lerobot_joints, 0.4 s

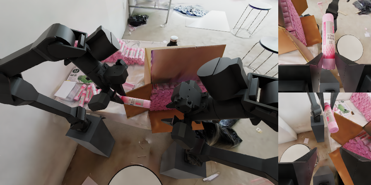R joints 71 46 78 -79 -8 -8, 33 -112 305, 8 67 -74, 99 -13 -1, 49. L joints -64 65 85 -79 17 18, 58 48 289, -5 -56 -82, -100 -3 8, 22. Camera -155 -71 653, 56 15 -81, 26 -97 0
{"right_j1.pos": 71.2, "right_j2.pos": 46.1, "right_j3.pos": 77.6, "right_j4.pos": -79.4, "right_j5.pos": -8.3, "right_j6.pos": -8.0, "right_grip.pos": 58, "left_j1.pos": -64.4, "left_j2.pos": 65.3, "left_j3.pos": 84.7, "left_j4.pos": -78.7, "left_j5.pos": 17.0, "left_j6.pos": 17.9, "left_grip.pos": 26}

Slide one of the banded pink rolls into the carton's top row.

{"right_j1.pos": 72.3, "right_j2.pos": 47.0, "right_j3.pos": 77.4, "right_j4.pos": -79.1, "right_j5.pos": -7.1, "right_j6.pos": -7.3, "right_grip.pos": 59, "left_j1.pos": -71.6, "left_j2.pos": 70.6, "left_j3.pos": 82.8, "left_j4.pos": -74.4, "left_j5.pos": 13.0, "left_j6.pos": 21.9, "left_grip.pos": 18}
